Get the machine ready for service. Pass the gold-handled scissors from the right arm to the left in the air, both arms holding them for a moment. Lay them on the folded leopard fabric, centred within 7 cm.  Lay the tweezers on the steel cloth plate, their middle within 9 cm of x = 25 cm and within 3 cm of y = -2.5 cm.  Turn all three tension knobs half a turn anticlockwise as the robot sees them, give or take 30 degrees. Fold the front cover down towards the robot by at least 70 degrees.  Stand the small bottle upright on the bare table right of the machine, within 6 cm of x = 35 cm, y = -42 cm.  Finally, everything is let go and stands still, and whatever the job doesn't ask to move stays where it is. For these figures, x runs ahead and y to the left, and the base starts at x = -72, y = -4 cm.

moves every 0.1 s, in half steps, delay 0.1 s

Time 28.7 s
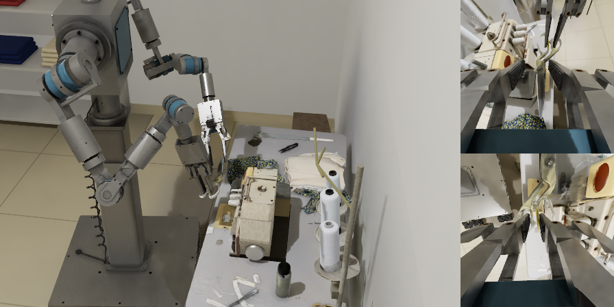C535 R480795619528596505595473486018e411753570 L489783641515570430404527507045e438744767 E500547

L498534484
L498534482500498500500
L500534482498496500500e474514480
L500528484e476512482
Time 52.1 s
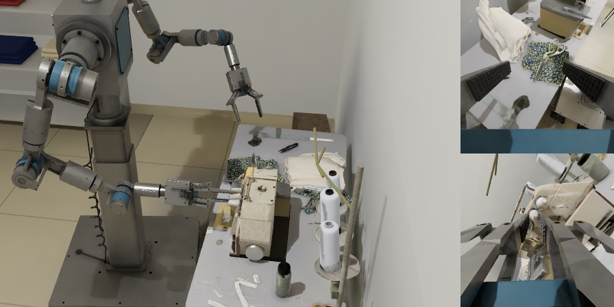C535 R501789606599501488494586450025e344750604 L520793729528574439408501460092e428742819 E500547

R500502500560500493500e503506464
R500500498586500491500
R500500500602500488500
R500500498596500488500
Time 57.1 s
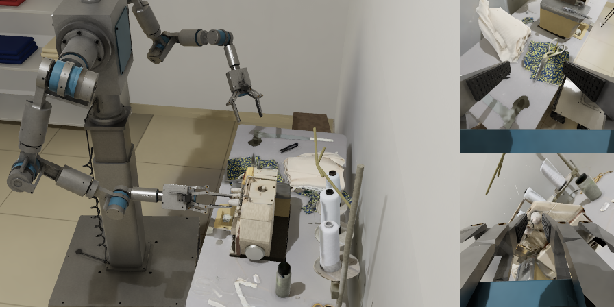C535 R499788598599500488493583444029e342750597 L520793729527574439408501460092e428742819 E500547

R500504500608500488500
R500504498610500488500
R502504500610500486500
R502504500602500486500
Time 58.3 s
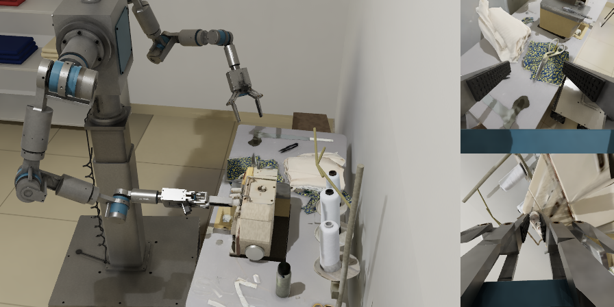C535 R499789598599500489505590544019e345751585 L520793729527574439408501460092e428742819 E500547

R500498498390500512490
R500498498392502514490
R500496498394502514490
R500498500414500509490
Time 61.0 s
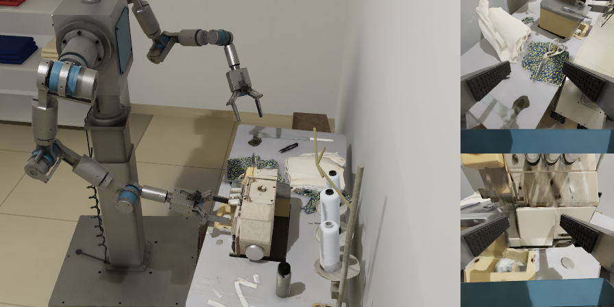C535 R503813613597517486485500401091e353750620 L520793729527574439408501460092e428742819 E500547

hold
R508504498
R516506494
R520504494
R520506494
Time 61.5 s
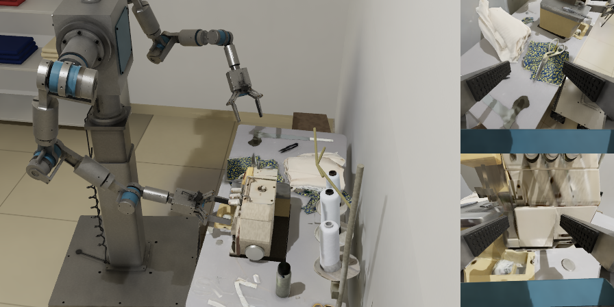C535 R505814612597517485485500401091e354751619 L520793729527574439408501460092e428742819 E500547

R512504496502502500474
R504500498502502500474
R500500500500500500482
R500500496498500502489e498502492
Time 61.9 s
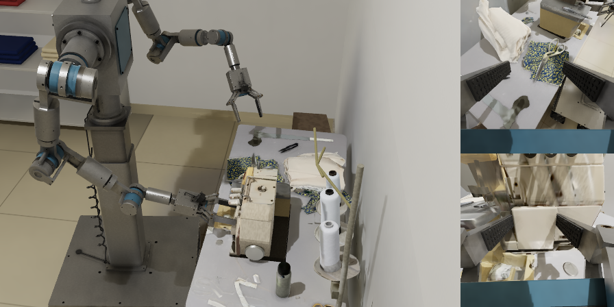C535 R507814612597517485485501401077e356752619 L520793729527574439408501460092e428742819 E500547

R498500502500500502489
R500502500500500500489
hold
hold
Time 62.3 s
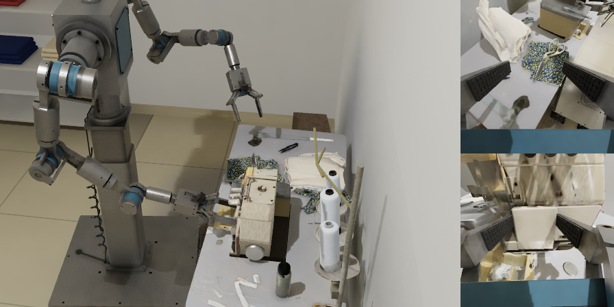C535 R507814612597518485485501401077e356752619 L520793729527574439408501460092e428742819 E500547

hold
hold
R494500500500500500505
R490500502
R486500504
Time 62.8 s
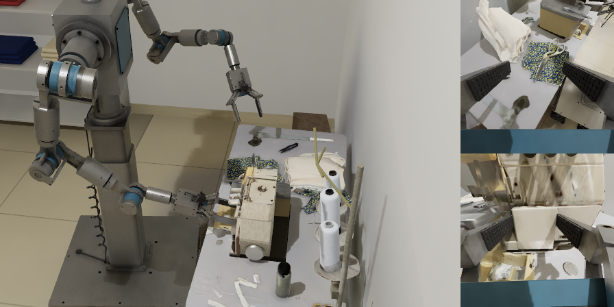C535 R506814612597518485485501401077e355752619 L520793729528574439408501460092e428742819 E500547

R480500504500500498500
R474502504
R470504504498500498500
R466508504498500496500
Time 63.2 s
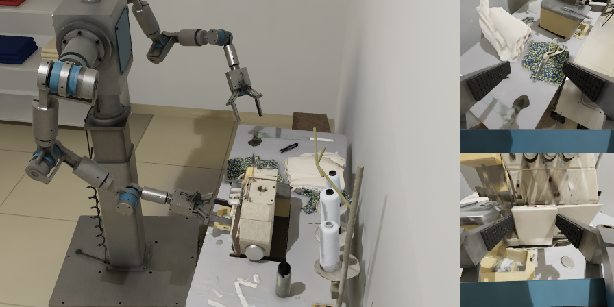C535 R502814613598516485485501401077e353751618 L520793730528574439409501460092e427742819 E500547

R466512504e488500486
R468518506e490502484
R468520506500500498500
R470524504500500496500
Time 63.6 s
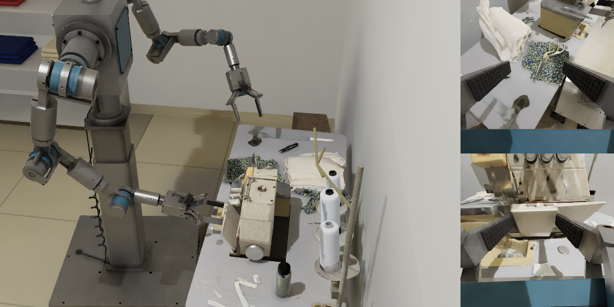C535 R495816614598514484484501401077e351750617 L520793730528574439409501460092e427742819 E500547

R472526504
R478526504498500498500
R482528504
R488526502500500498500
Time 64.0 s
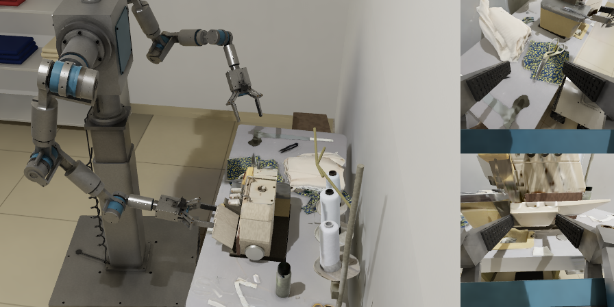C535 R490821614598512484484501401077e352751616 L520793730528574439409501460092e427742819 E500547

R490524502
R494520502500500498500
R496516502e518512488
R498510500e510508488
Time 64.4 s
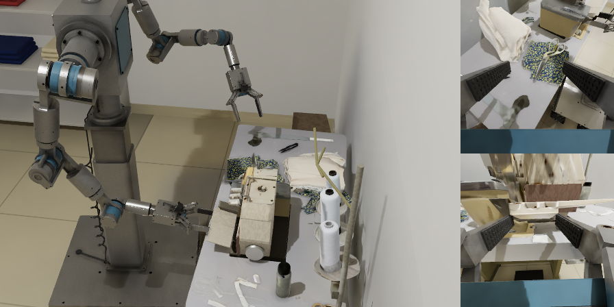C535 R487826615598511484484501401077e355753616 L520793730528574439409501460092e427742819 E500547

hold
hold
hold
R500502500500498500516
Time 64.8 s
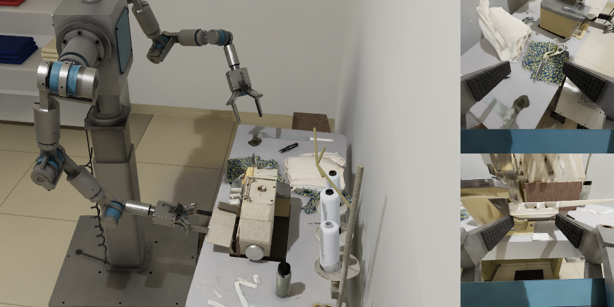C535 R487827615598511484484501401077e356753614 L520793729528574439408501460092e427742819 E500547

R500500500500500500516
R500500500500500500513
hold
hold
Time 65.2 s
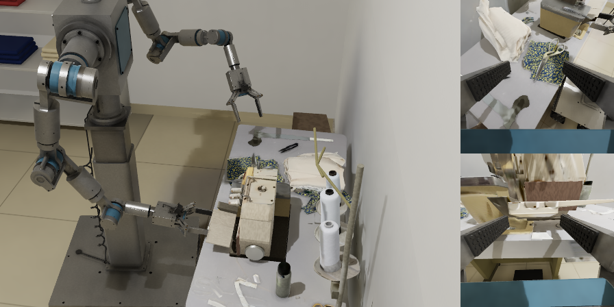C535 R487827615598511485485500401091e356753614 L520793729528574439408501460092e427742819 E500547

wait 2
R488500502
R478498502
R464494505
R454488505500500498500
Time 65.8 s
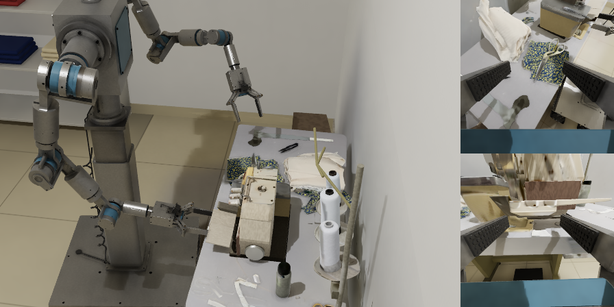C535 R484827615598511485485500401091e353752614 L520793729528574439409501460092e427742819 E500547

R462460495498500496500
R474434482498500494500
R480424478500500492500
R484424478500500492500
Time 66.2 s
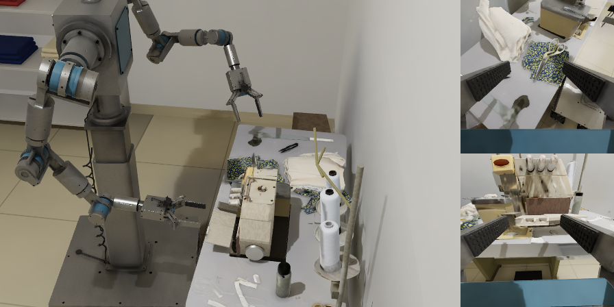C535 R478816614599507485485500401091e344748613 L520793730528574439409501460092e427742819 E500547

R488446484
R492468490
R496486496
Re498502490
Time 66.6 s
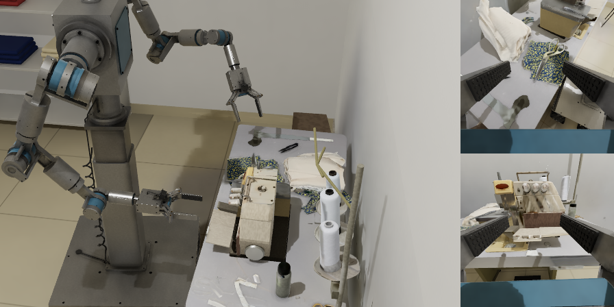C535 R476806611599504485485501401091e336744612 L520793730528574439409501460092e427742819 E500547

Re502506490
hold
hold
hold
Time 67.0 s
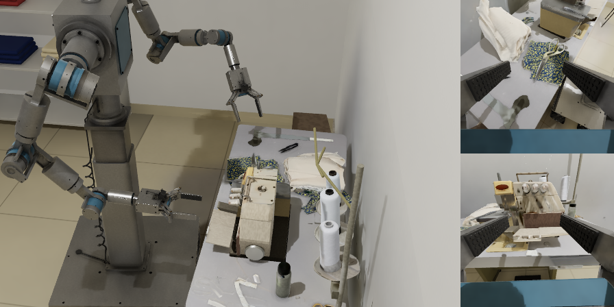C535 R475806610599504485485501401091e336744610 L520793730528574439409501460092e427742819 E500547

hold
hold
hold
hold
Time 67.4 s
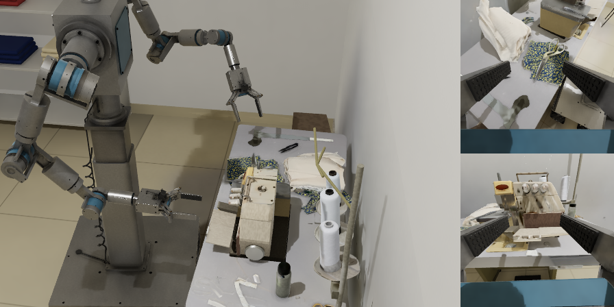C535 R475806610599504485485501401091e336744610 L520793730528574439409501460092e427742819 E500547

hold
hold
hold
hold
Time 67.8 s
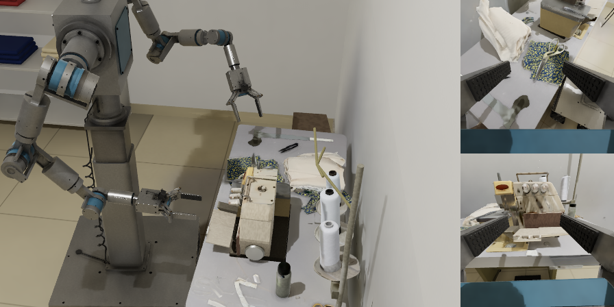C535 R475806610599504485485501401091e336744610 L520793730528574439409501460092e427742819 E500547

hold
hold
hold
hold
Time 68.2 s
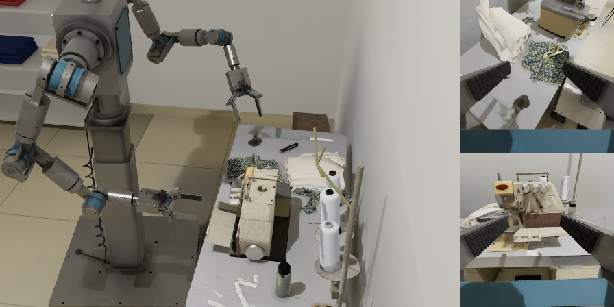C535 R475806611599504485485501401091e336744610 L520793730528574439409501460092e427742819 E500547

done
